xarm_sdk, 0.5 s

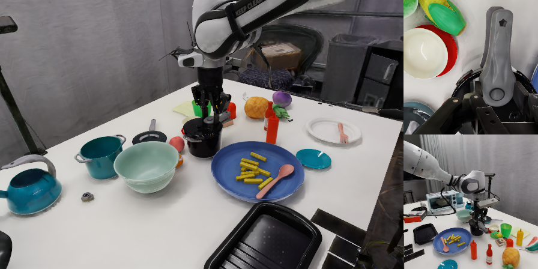R 754 17 108, 0 0 -100, -100 3 0, 42. Camera 295 572 492, 57 -63 -53, -76 -65 -4
arm.set_servo_cartesian([753.8, 16.9, 107.6, -180.0, -0.1, -91.8])
arm.set_gripper_position(408)

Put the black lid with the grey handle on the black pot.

arm.set_servo_cartesian([747.9, 16.3, 135.7, -180.1, -0.1, -95.5])
arm.set_gripper_position(522)
